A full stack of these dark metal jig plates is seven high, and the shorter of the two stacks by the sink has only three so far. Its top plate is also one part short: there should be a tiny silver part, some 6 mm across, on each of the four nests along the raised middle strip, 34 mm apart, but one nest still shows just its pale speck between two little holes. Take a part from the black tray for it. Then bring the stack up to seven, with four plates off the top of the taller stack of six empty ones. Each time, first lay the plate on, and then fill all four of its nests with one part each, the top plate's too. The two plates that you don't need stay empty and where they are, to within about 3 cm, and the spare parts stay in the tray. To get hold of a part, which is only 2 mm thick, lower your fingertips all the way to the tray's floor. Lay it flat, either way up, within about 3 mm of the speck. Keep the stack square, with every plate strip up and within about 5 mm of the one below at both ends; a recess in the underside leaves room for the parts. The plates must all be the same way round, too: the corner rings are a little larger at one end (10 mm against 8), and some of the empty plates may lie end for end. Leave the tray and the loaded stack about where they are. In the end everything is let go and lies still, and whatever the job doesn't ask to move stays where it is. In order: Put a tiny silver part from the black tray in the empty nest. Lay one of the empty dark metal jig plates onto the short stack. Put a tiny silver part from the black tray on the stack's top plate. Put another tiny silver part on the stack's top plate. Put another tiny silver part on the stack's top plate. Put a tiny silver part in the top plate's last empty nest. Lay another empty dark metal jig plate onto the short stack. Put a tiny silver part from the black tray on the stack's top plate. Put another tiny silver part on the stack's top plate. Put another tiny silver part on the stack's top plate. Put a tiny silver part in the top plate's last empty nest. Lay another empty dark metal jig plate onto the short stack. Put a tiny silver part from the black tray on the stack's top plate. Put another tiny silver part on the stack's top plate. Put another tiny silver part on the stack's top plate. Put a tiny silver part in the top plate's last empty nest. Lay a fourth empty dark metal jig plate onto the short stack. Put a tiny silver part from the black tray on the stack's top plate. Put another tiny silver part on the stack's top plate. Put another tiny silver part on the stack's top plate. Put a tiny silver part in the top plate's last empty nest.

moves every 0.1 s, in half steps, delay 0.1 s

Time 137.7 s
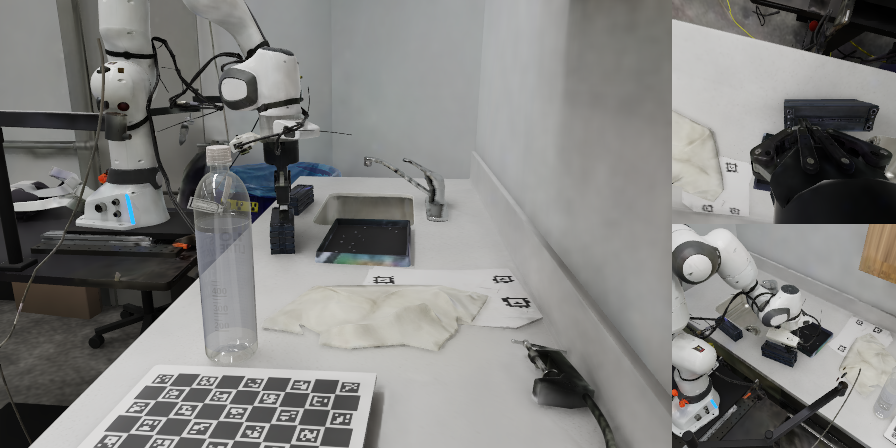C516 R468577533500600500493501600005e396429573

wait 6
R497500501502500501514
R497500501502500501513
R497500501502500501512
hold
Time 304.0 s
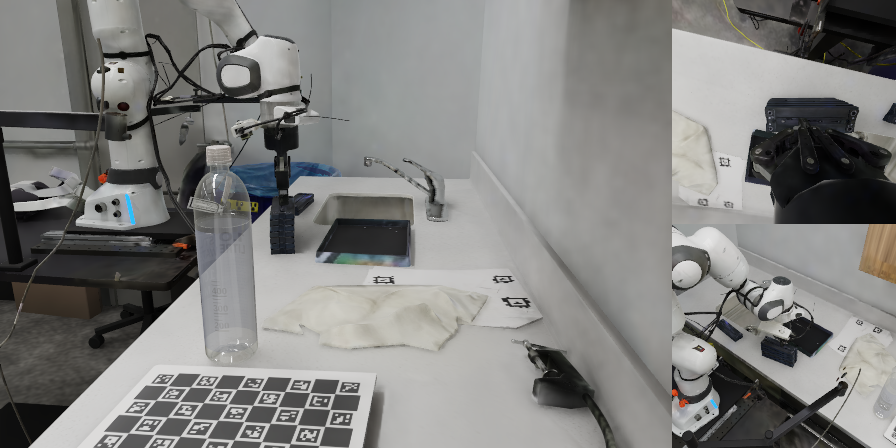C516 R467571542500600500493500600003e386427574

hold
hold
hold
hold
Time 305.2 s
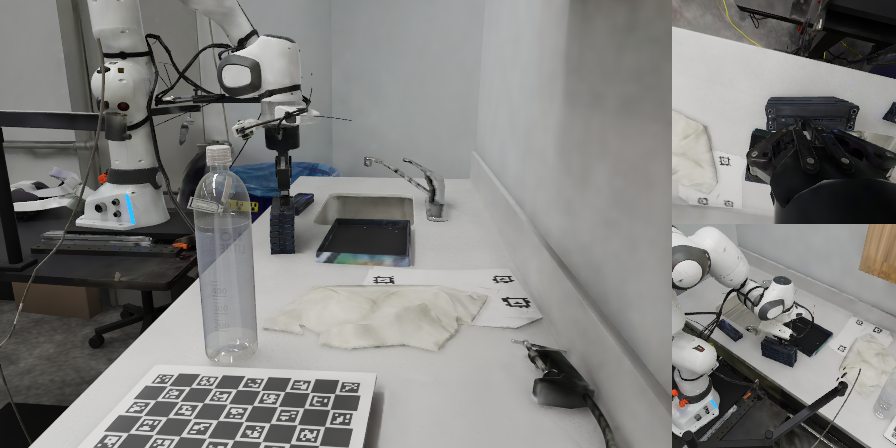C516 R468570542500600500493500600017e386427574

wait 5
R498486499
R498474499
R506466494500494500500
R513458489500486500500
R534470474499472502500
R552488459499462502500
R550500460499468502500
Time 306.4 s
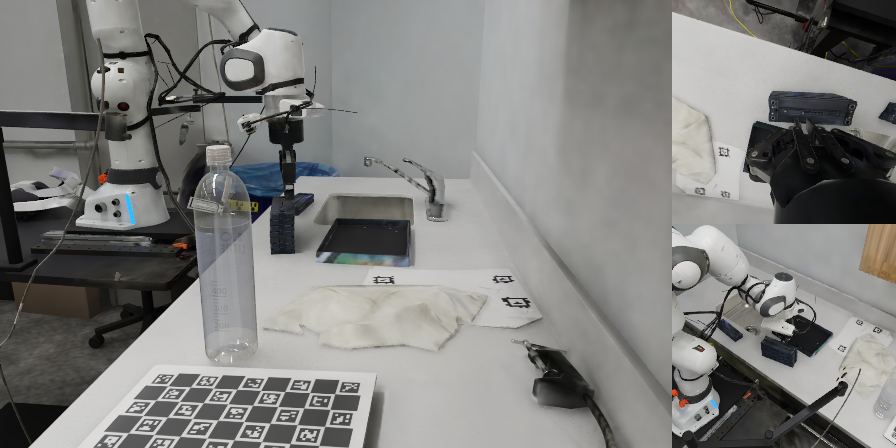C516 R471567541502600500485500599017e386427574

R558520453500470504500
R566534449499468506500
R569536448499470506500
R576540443499466506500
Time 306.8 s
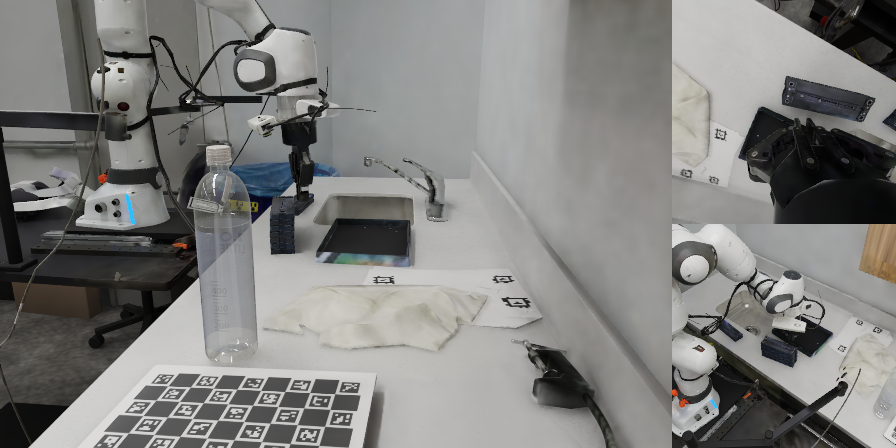C516 R478567537503600501471500596017e393428574

R579542442499462506500
R570538449500466504500
R572538445500466504500
R573540444500466504500
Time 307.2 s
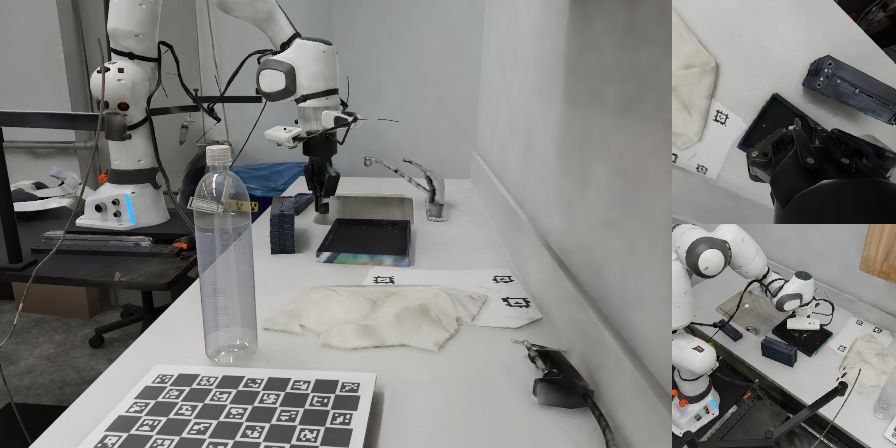C516 R490573530502600500453501588017e408434575

R570536446501468503500
R573542444501466503500
R572544445502466504500
R570544449502466504500
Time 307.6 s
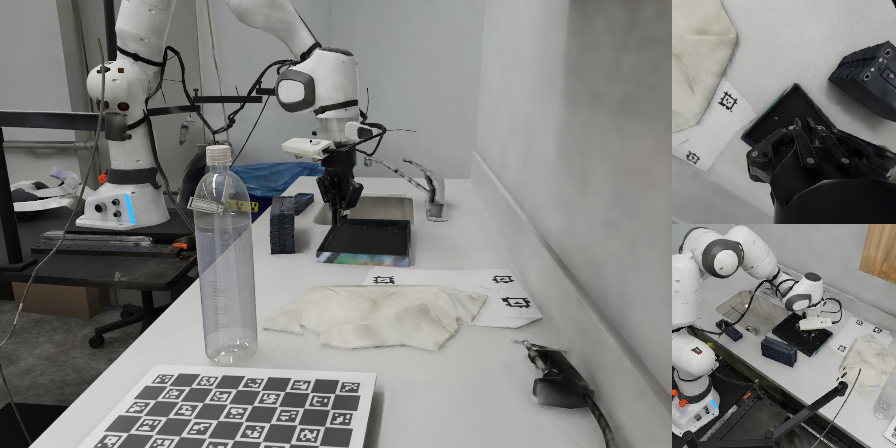C516 R498578525501600499441502580017e418440573

R551532461502476504500
R540534468503480502500
R532534475503484502500
R527532479502486501500
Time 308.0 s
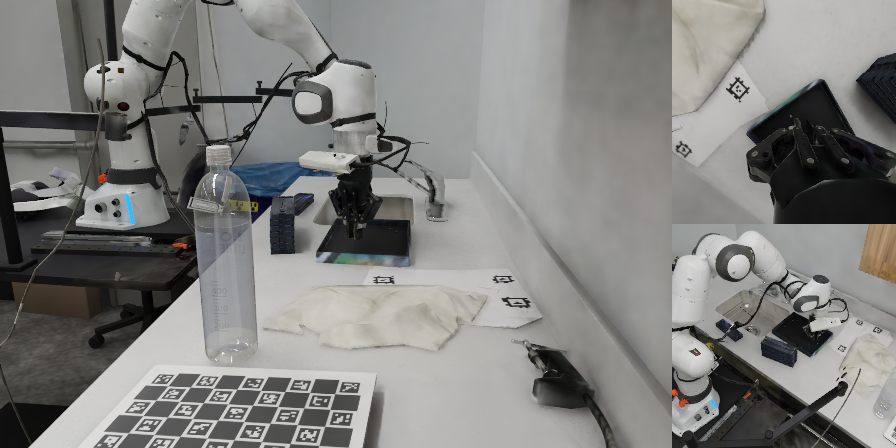C516 R506583520500600499430501571017e426446570

R521528480502488501500
R515524483502492501500
R511520486
R508518486
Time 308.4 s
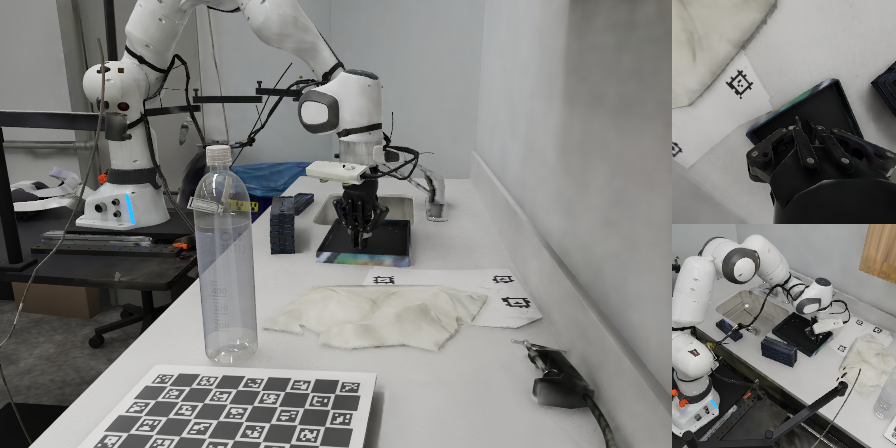C516 R509589518499600499425500566017e430451568

R508512486
R508508486
R508506486
R507504488
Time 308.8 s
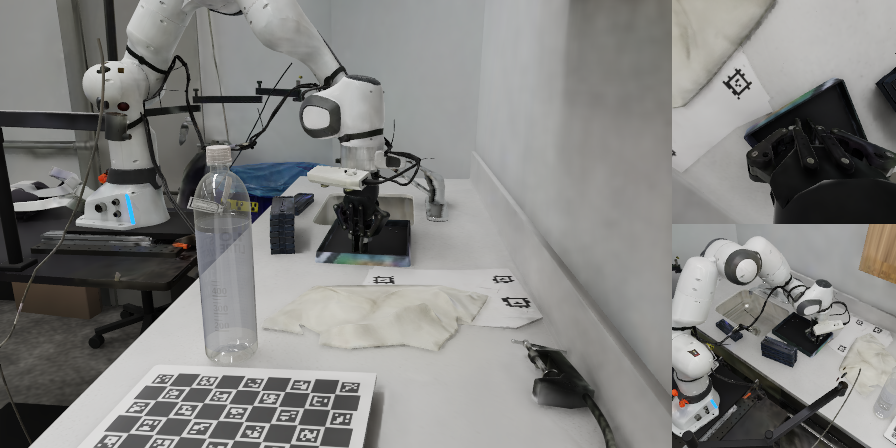C516 R509591518499600500425499566017e431452568

R507504488
R507504488
R507504485
R507504485
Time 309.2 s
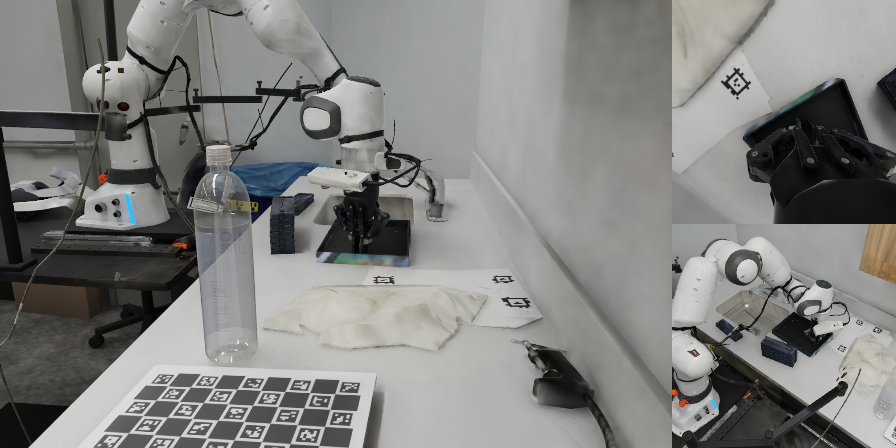C516 R509591519498600500425499566017e432452568

R507502485
R508502486
R508504486
R508504486
R505506487
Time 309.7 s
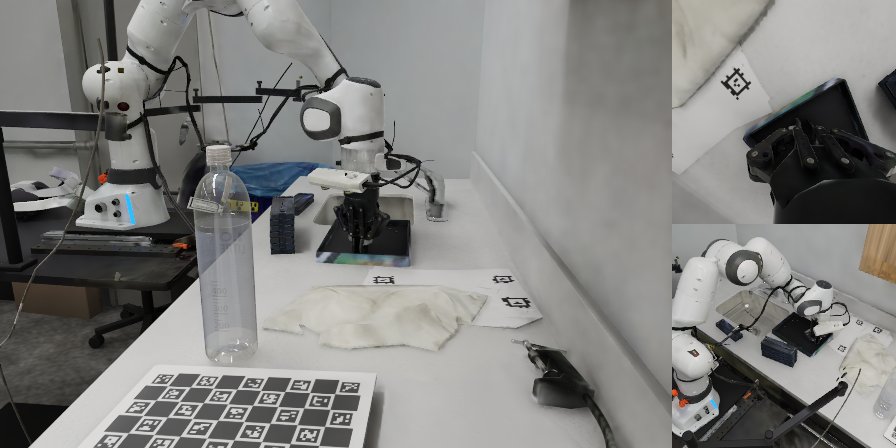C516 R509592518499600500425499566017e432453567

R504506489
R505506491
R505506491
R505506491
R503506490
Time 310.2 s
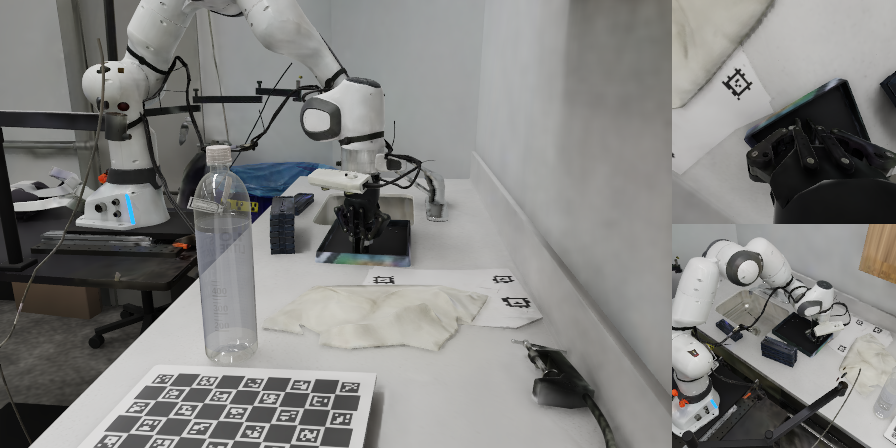C516 R509592518499600500425499566017e432453567

R502506492
R500506496
R499506497
R498506499
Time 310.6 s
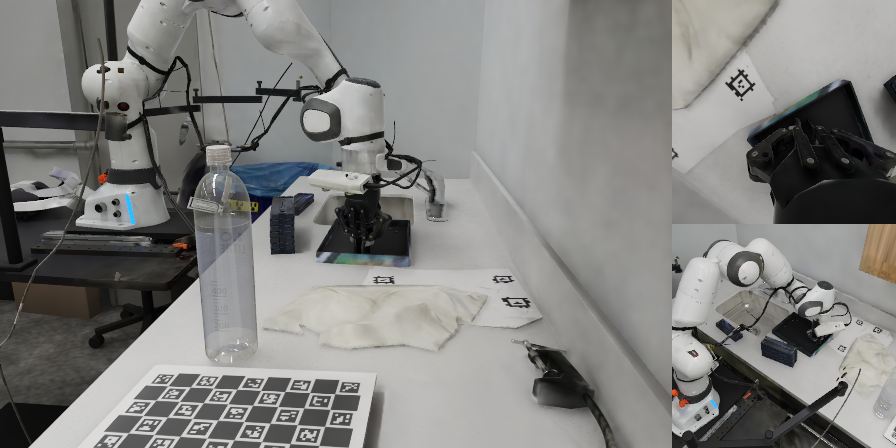C516 R510592517500600500425500566017e432453566

R498506499
R498504499
R498504499
R498504499
R498504499
R498504499
R498504499
R498504499
R498494499
R498482499
R507464520500496500500
R516448540500490500500
R524444568500488500500
R529444587499486502500
R526446597500486504500
R524450600500488504500
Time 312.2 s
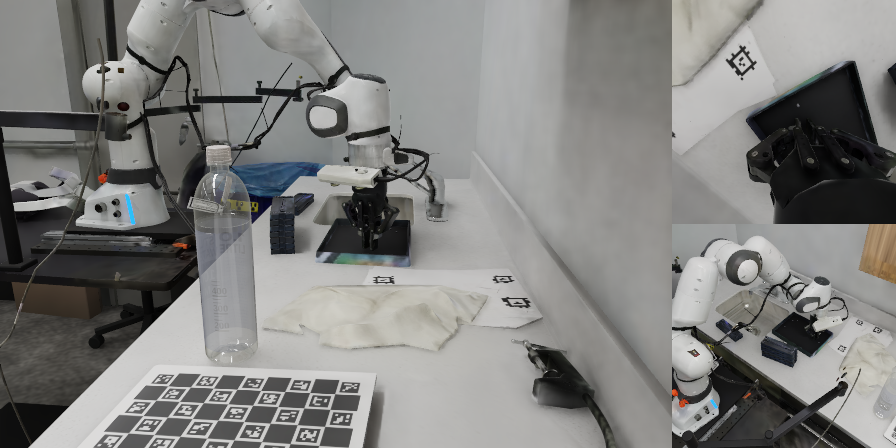C516 R515590524502600501421501561017e432453569

R521454597499488506500
R517454592499490506500
R518456590499490506500
R518456590499490506500
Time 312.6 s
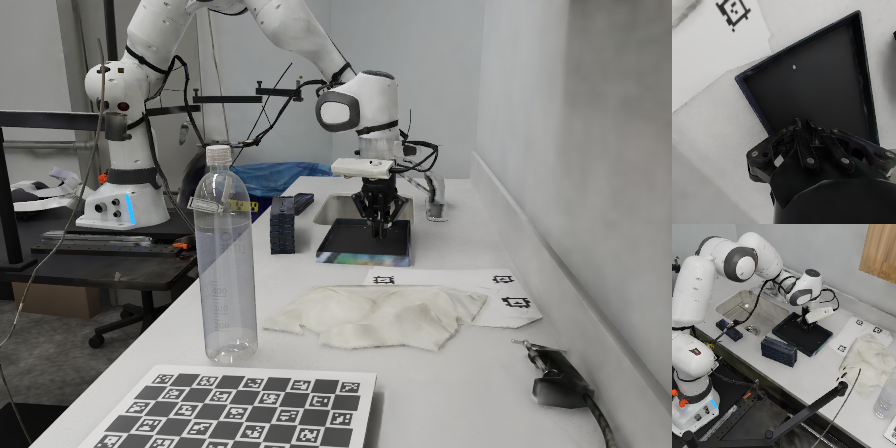C516 R521588539503600501417501555017e432452573

R519456588497490505500
R519460588496490507500
R519464588496490507500
R518468583496490507500
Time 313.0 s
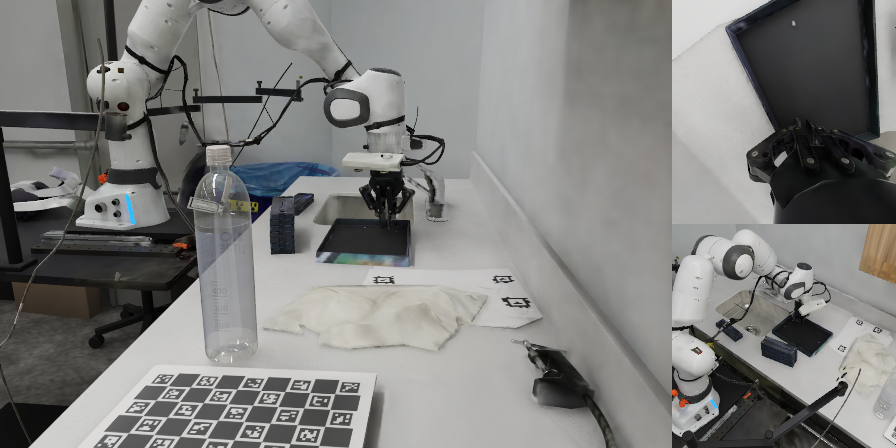C516 R527587552503600502413501550017e433452577

R510472557496494507500
R506488541496494507500
R504500528494496506500
R503506523494496506500
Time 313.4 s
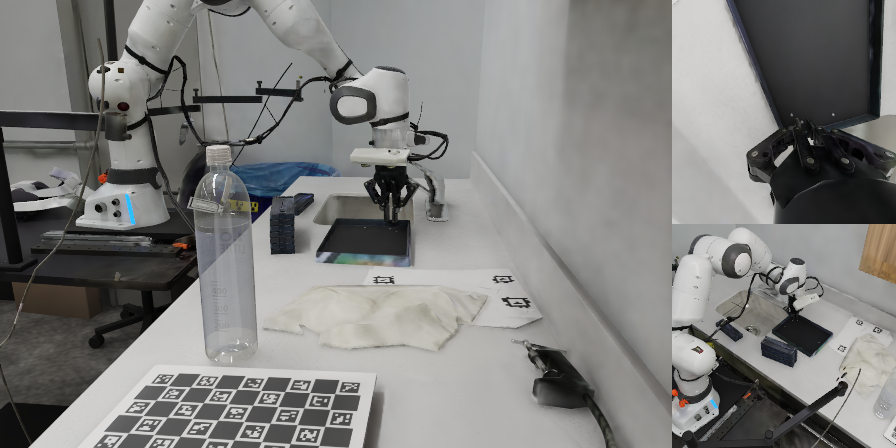C516 R530587562503600503411501546017e434453580

R503502518494496506500
R502500513492498505500
R501498505493500503500
R499492502493500503500
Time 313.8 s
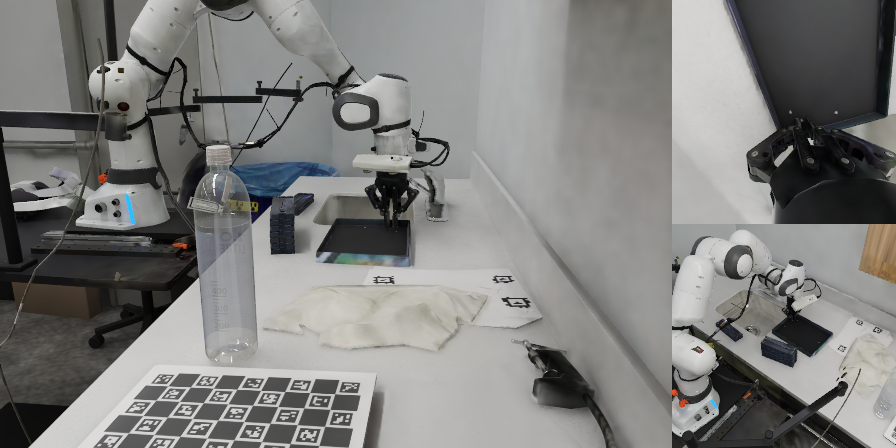C516 R530590565501600503410500544017e435455581

R500486500493502503500
R503482499495502501500
R500482500495502501500
R500484500495502501500
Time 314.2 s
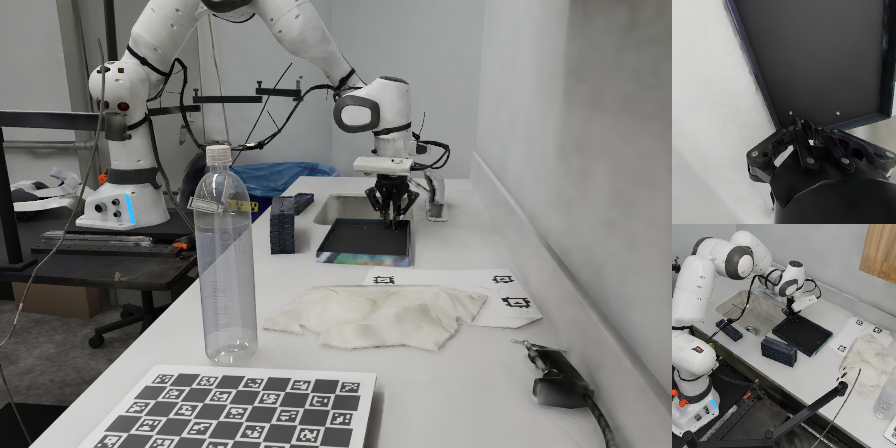C516 R530592565501600503410499543017e436456581

R498484499495502501500
R497486501495500501500
R499486502
R499488502
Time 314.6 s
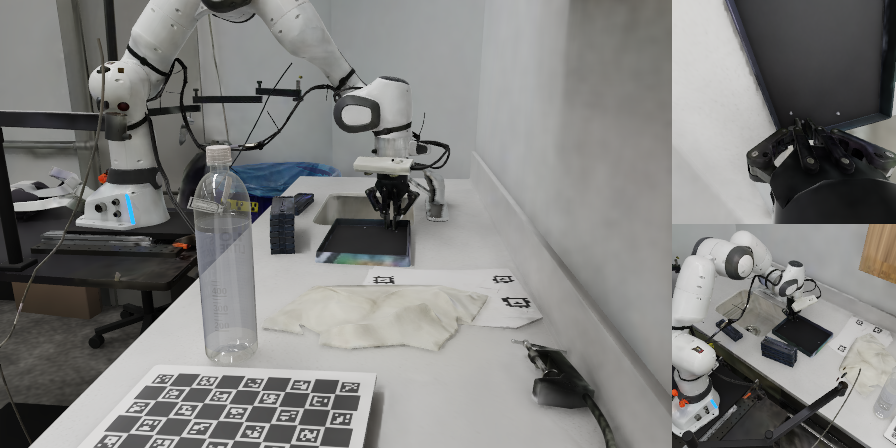C516 R530592565500600502410499544017e436456581

R499488502
R499490502
R499492502
R499494502
R499494502
R499496502
R499498502
hold
R499500502
hold
R499502502
hold
R499504502
R499504502
R499504502
R499504502
R499504502
R499504502
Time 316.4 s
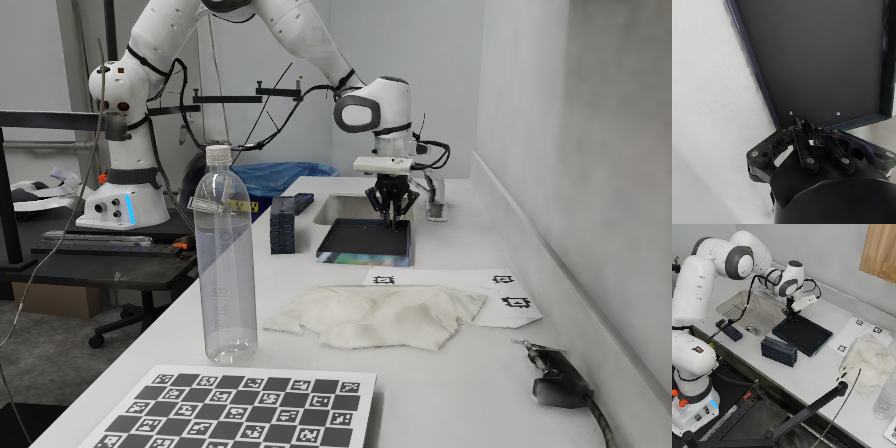C516 R530592565500600502410499543017e436456581

R499504502
R499504502
R499504502
R499504502
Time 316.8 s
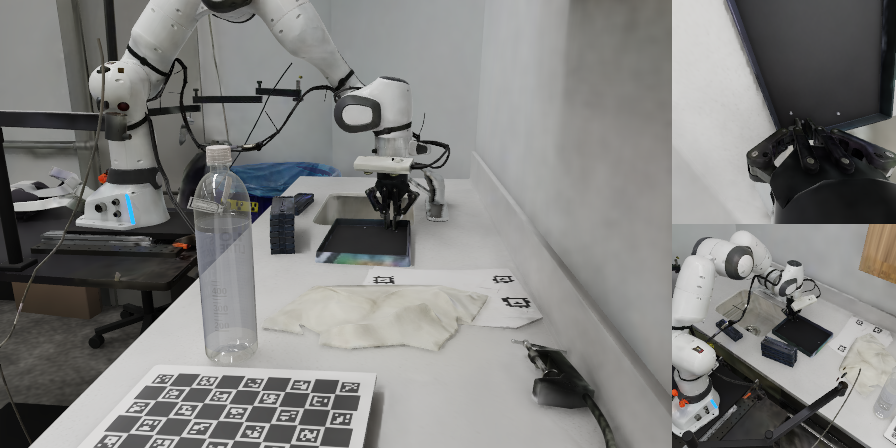C516 R530592565500600501410500544017e436456581

R499504502
R499504502
R499504502
R499504502
R499504502
R499504502
R499504502
R499504502499500502483
R499504502499500502483
R497504501499500502485
R498504496499500502495
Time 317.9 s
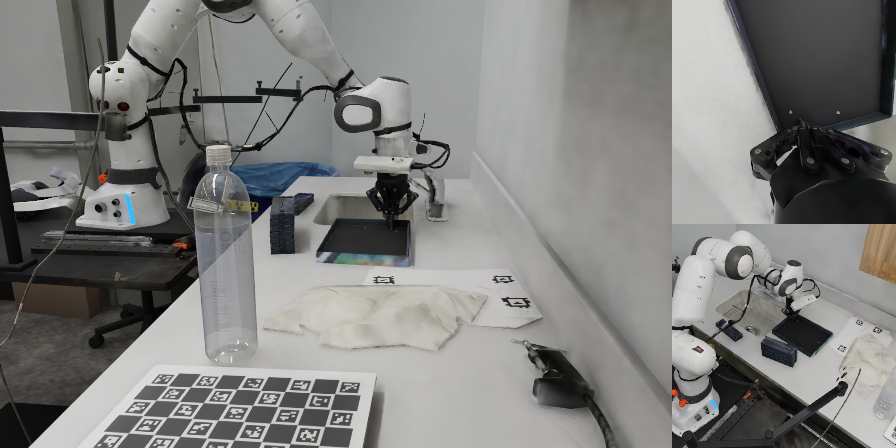C516 R530592565500600501410500544005e436456581

R498504496500500500495
R498504496500500500495
R498504496
R498504496
R498504496
R498504496
R498504496
R498504496
R498504496
R498504496
R498504496
R498504496
R498504496
R498504496
R498504496
R498504496
R498504496
R498504496
R498504496
R498492496
R498480496
R489458496500506500495
R480438495500512500495
R453422493500524500495
R426410491499536502495
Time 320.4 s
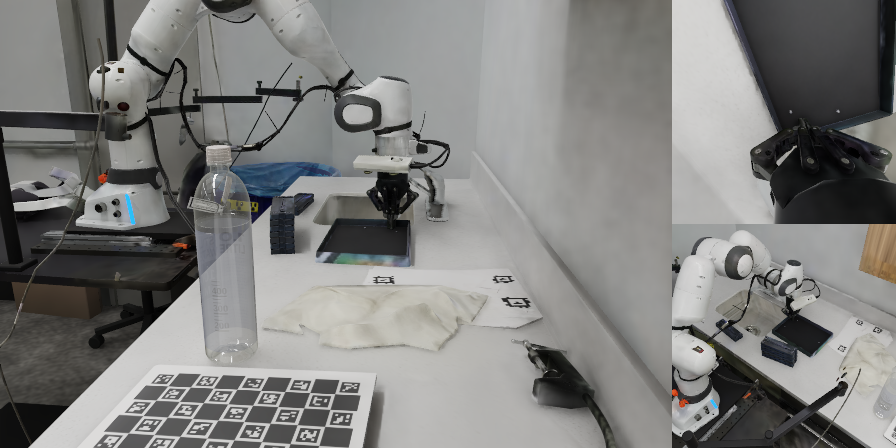C516 R531591565501600500412500547004e436455581

R424418494501530503495
R405424495501530503495
R393428496502530501495
R389434494502530501495
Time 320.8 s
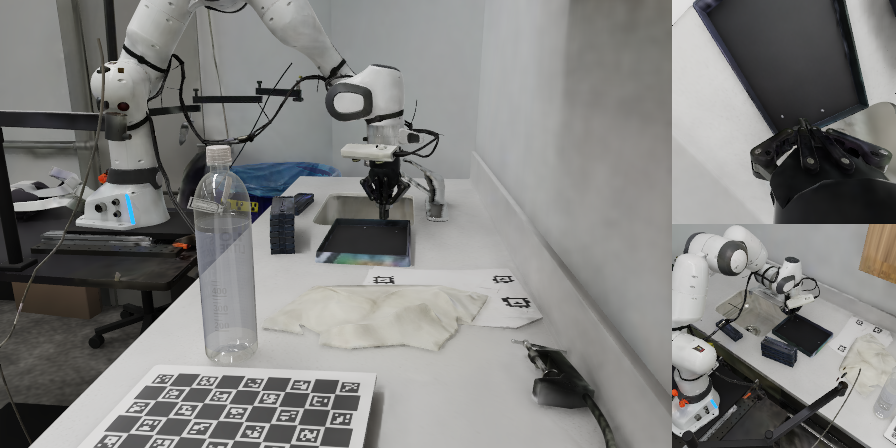C516 R524585564500600499420501560004e430449582

R385434494503534499495
R380434494503538499495
R397442497501532498495
R393442499502534497495
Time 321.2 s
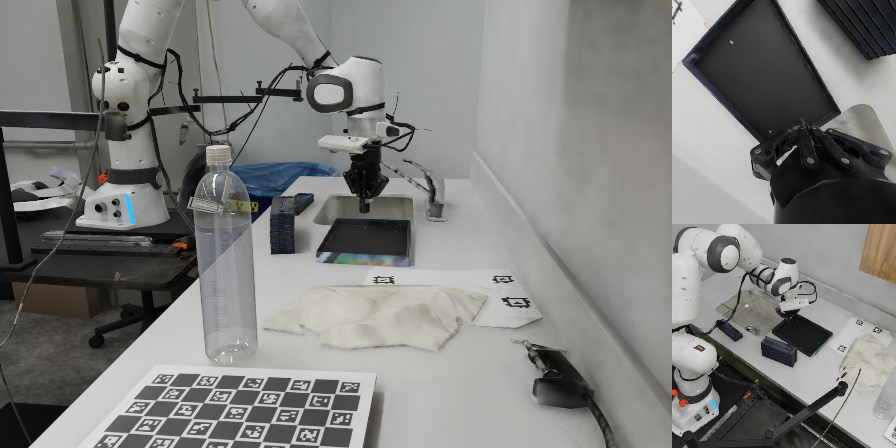C516 R512580562499600499432500573004e422442582

R391442500502538497495
R401446501502532497495
R397444501504534498495
R392444501504538498495
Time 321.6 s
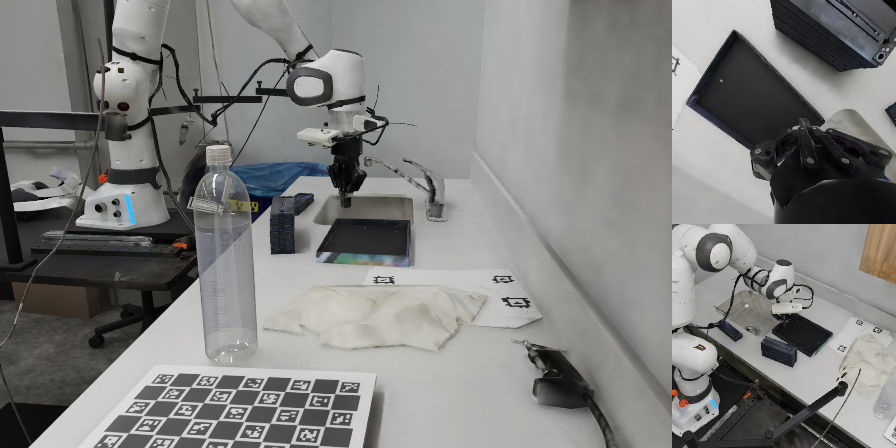C516 R502577561499600498444500583004e414437582

R403448502505532496495
R398448502503532495495
R390448504503532495495
R399452505505528496495
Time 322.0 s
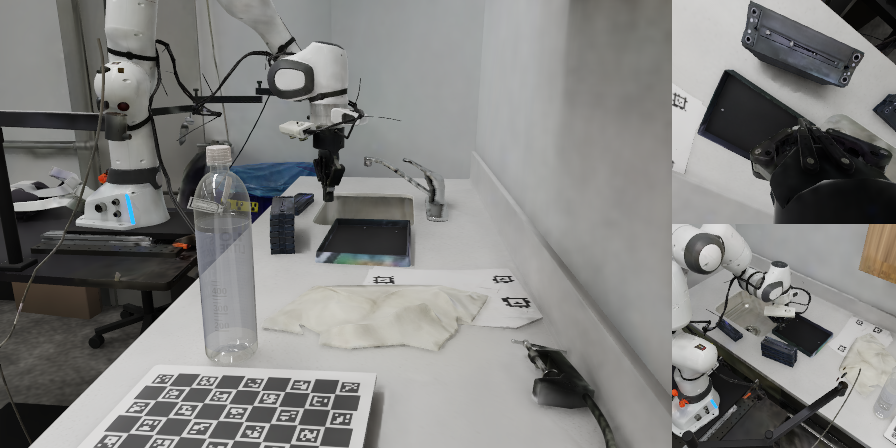C516 R492573560498600498459501591004e405432580

R395454507505530496495
R398456507505530496495
R402460504505530496495
R415466505505524496495
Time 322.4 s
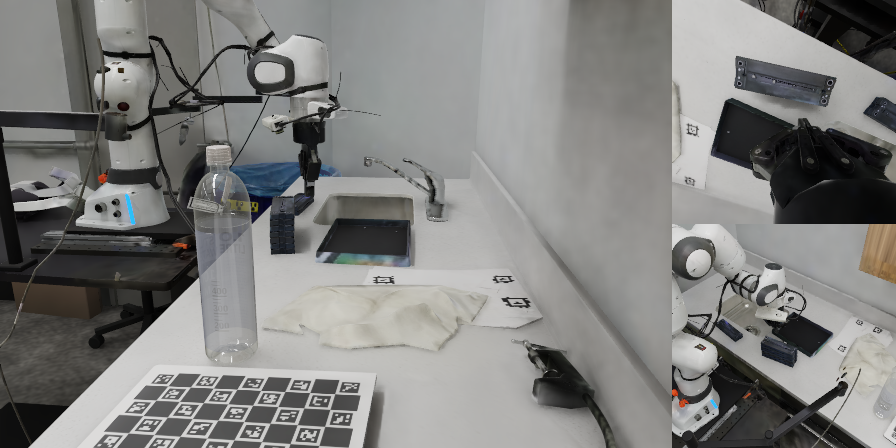C516 R479569559498600498475502597004e393428578

R425474504505524496495
R435482503505524496495
R441488502505524496495
R452490502503516495495
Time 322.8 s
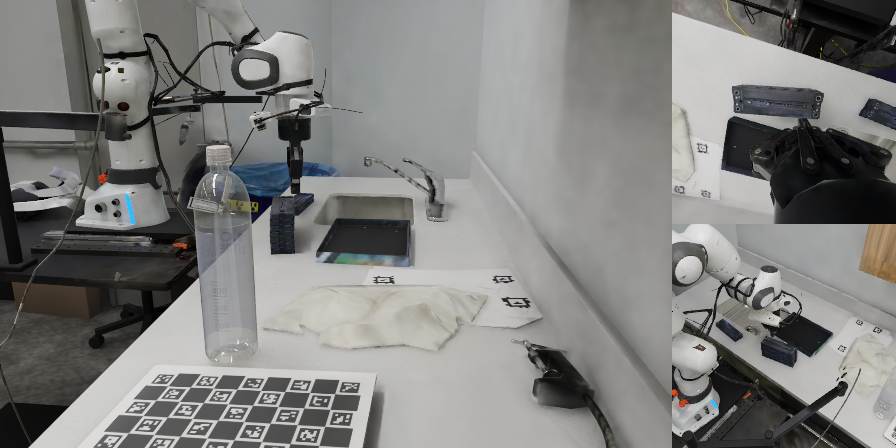C516 R472568559498600499488501599004e385426577

R463494503502510497495
R472498504502504497495
R476500504
R479498504
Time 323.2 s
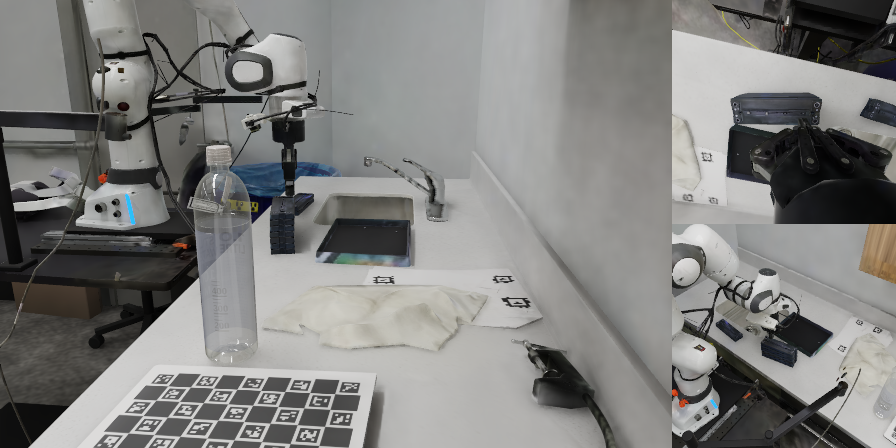C516 R469569559499600499493501600004e384426576

R480498502
R480496502
R483496501
R483496501
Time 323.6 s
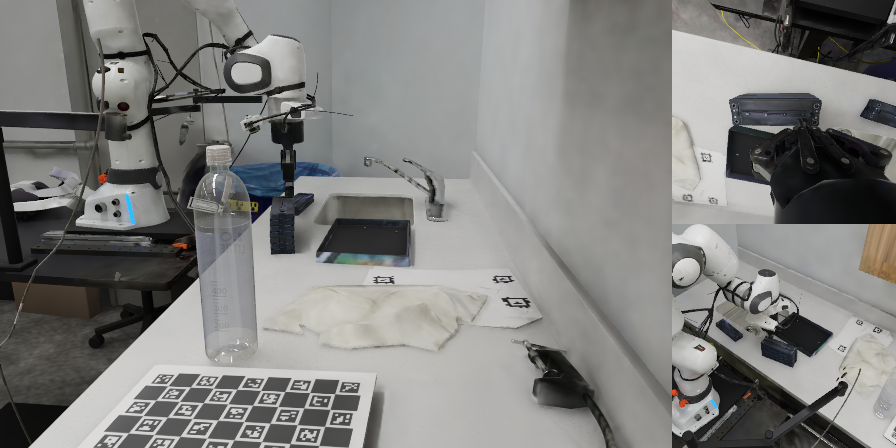C516 R469570559499600499493501600004e384426576

R483496501
R483496501
R487492502
R491490504
R495490504
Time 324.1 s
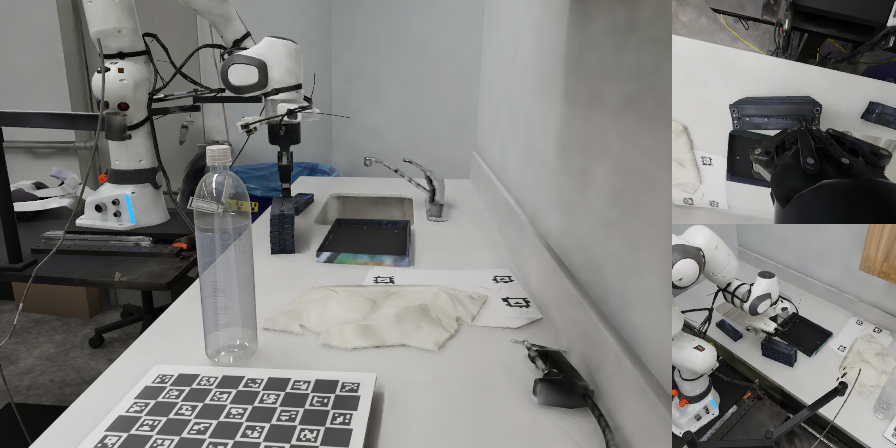C516 R467570559499600499494501600004e383426576

R498494503
hold
R500502500
R501506498
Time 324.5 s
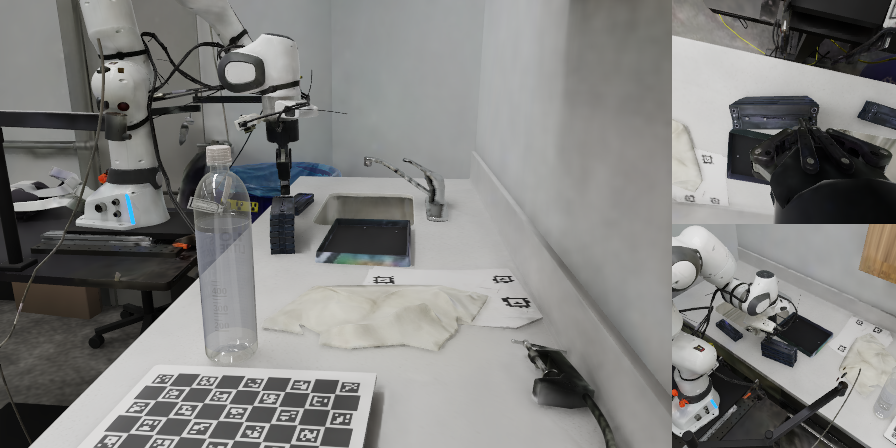C516 R466569559501600500494500600004e380426576

R501506498
R501508498
R501508498
R501510498
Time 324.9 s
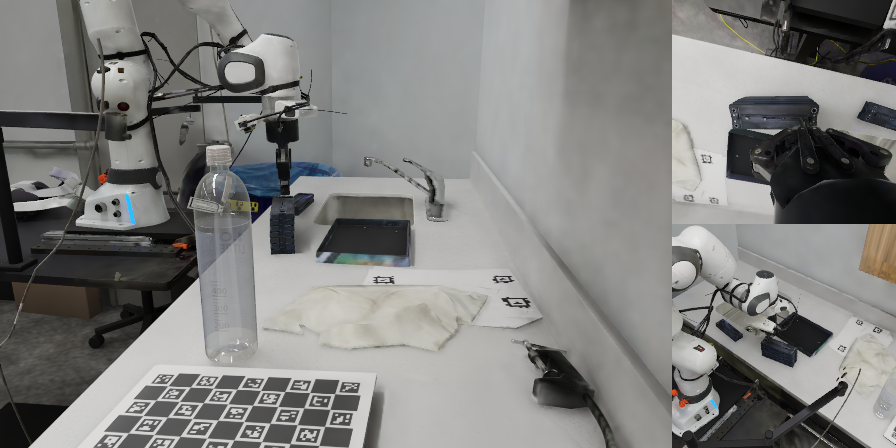C516 R466569559500600500493500600004e380426576

R502510497
R502510497
R504510498
R504510498
R505510499
R505506499
R505504499
R507500500
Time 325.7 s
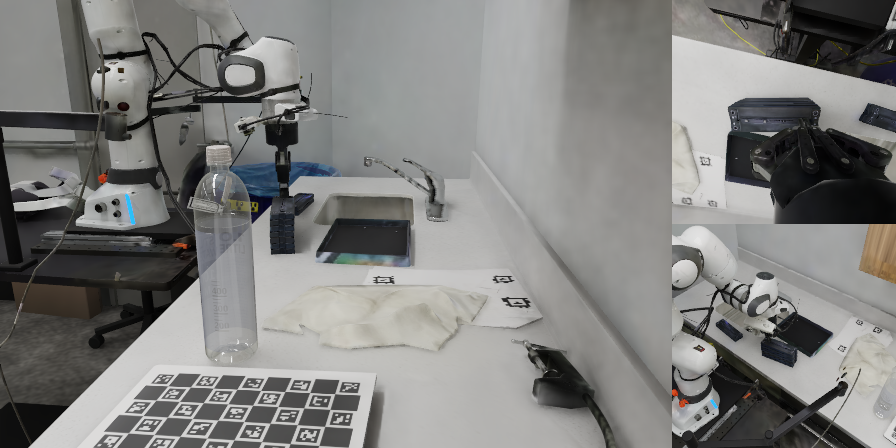C516 R466571559500600500493500600004e382426576

R507498500
R506496501
R503498502
hold
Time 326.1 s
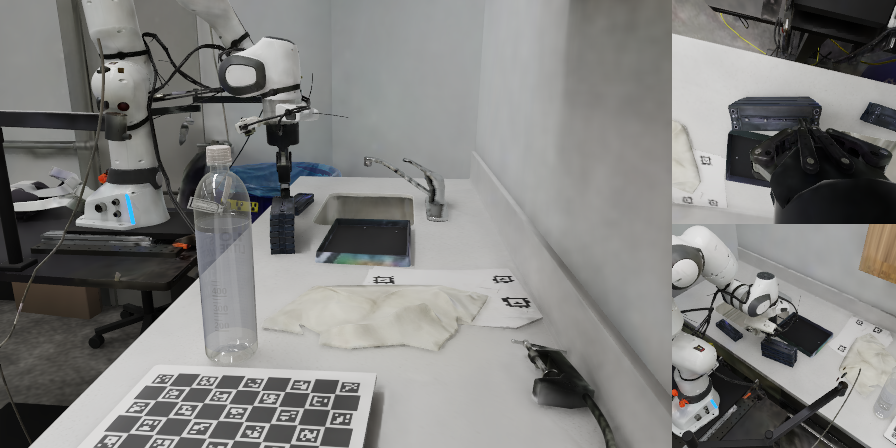C516 R467571559500600499493501600004e382426576

hold
hold
R499500502502500501514
R499500502502500501513
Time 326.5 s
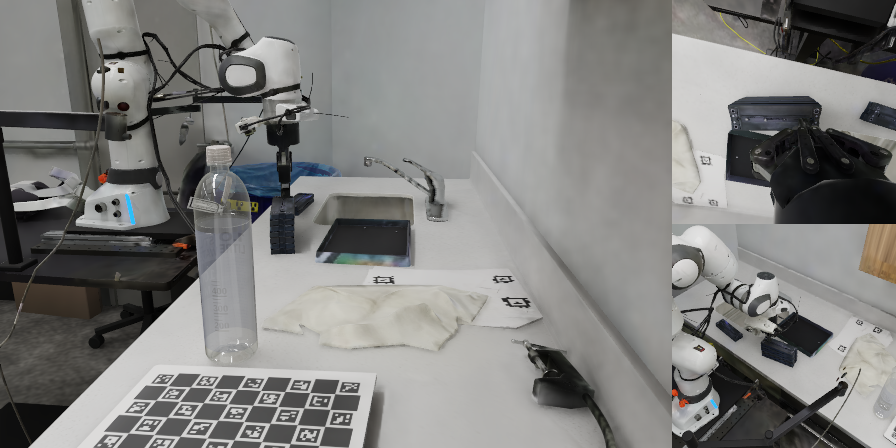C516 R467571559500600500493500600004e382426576

R499500502500500500512
hold
hold
hold
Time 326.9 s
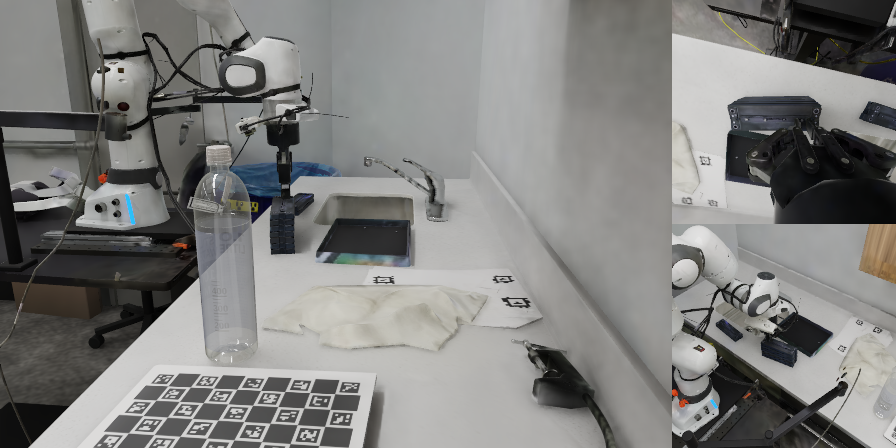C516 R467570559500600500493500600018e382426576

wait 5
R498486499
R498474499
R526462499
R552450499
R554454500
R567476501
R576500501
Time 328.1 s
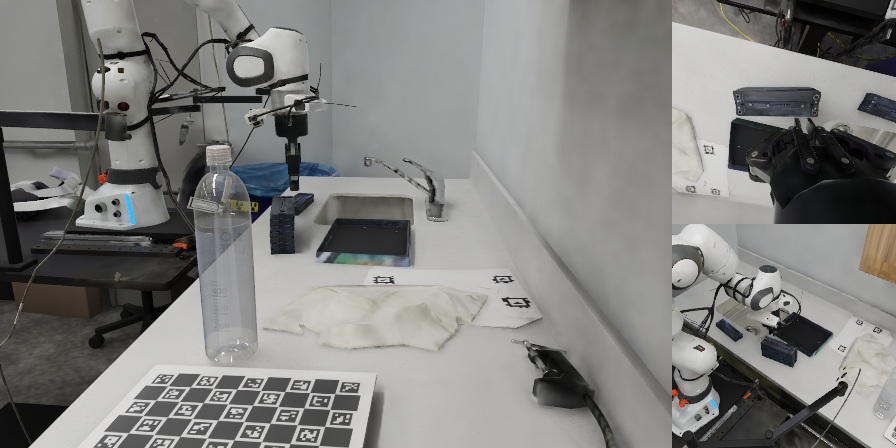C516 R472566559502600500492500600017e382426576

R588520501
R570524500501502505500
R575532499501500505500
R581534497501500505500
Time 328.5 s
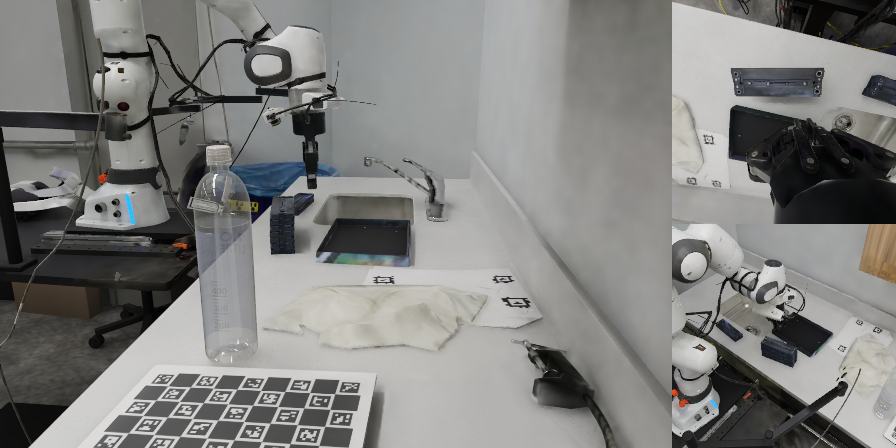C516 R483565559502600499494501600017e391428578

R593534497
R575528499
R577532500
R582532500
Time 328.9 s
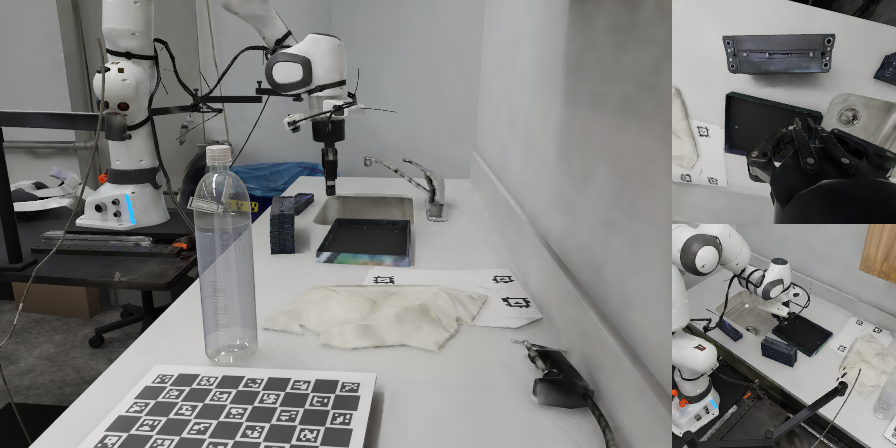C516 R494569559502600499494502600017e403431580

R592532499
R574526498
R578530495
R582532496
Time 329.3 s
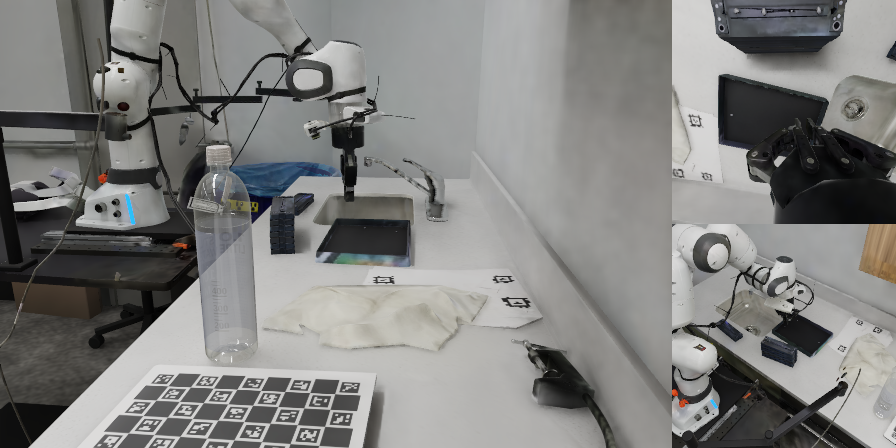C516 R505573559501600498494502600017e413436581

R592534494
R574528493505500503500
R577532492505500503500
R581536493505500503500
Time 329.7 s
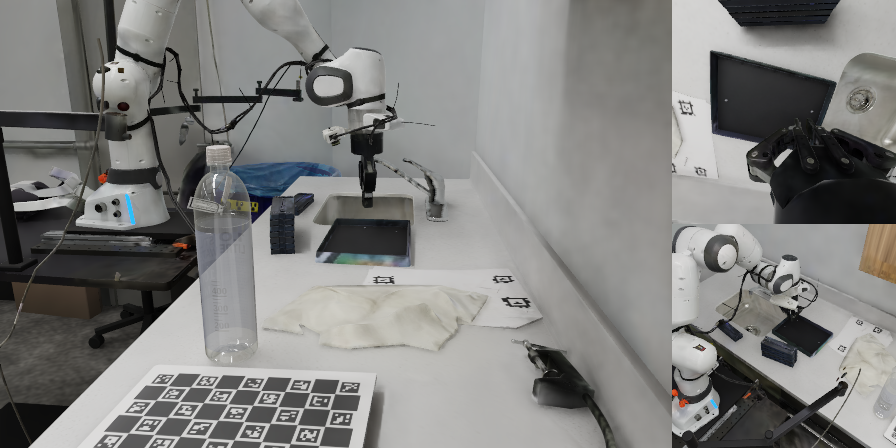C516 R516577559501600498494502600017e422442582

R586538493505498503500
R573534495505498503500
R561540495506500501500
R550542495506500501500
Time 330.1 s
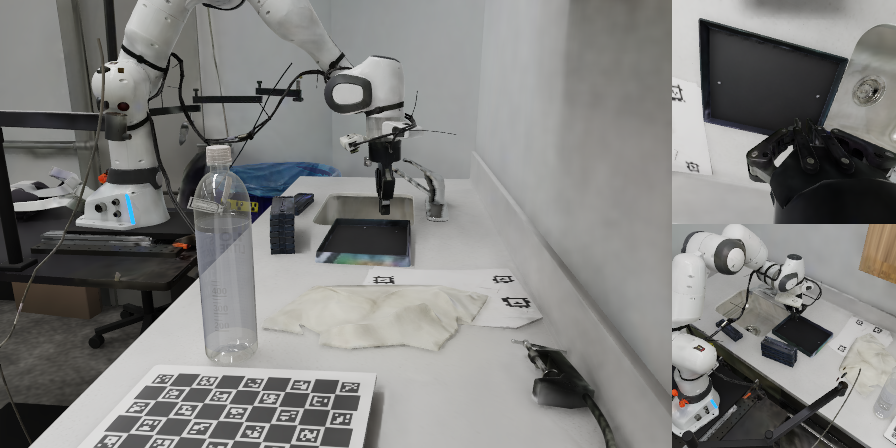C516 R526581559501600497493503600017e430449582

R541540494506500501500
R536534494506500501500
R528524496506500501500
R519522495506500501500
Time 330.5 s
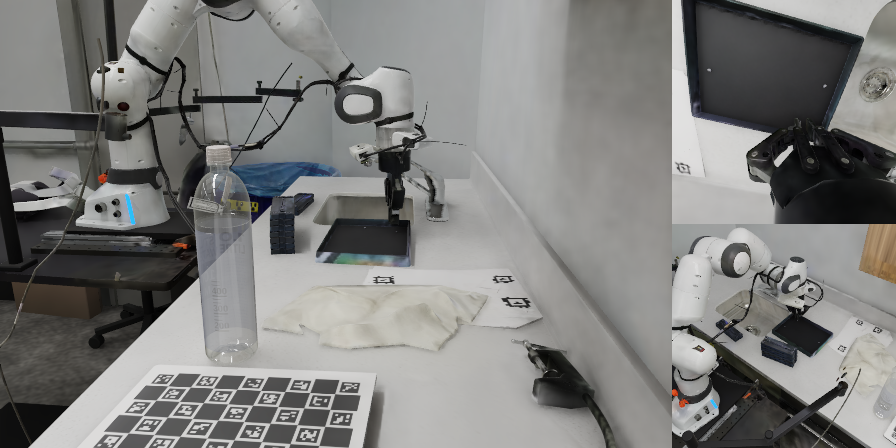C516 R531587558501600497493503600017e435455582

R511518497506500501500
R507518497506500501500
R505514499506500501500
R507510497507500500500
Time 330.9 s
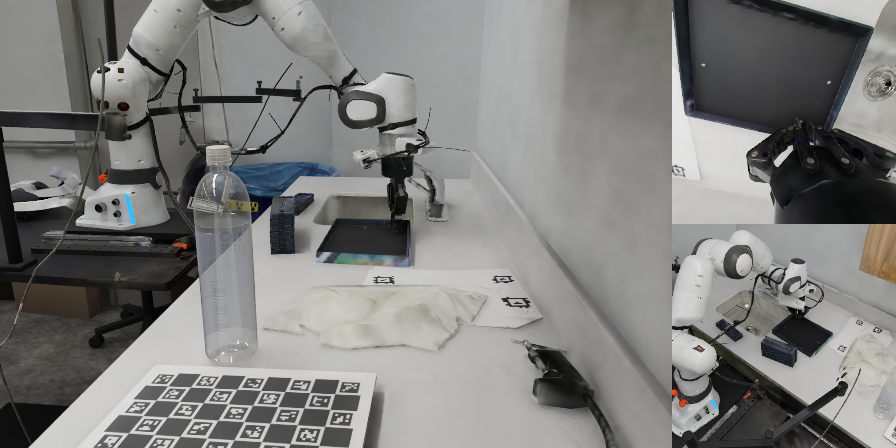C516 R532590558500600497493503600017e437457582

R507508497507500500500
R507506497507500500500
R507506497507500500500
R507504497505500499500
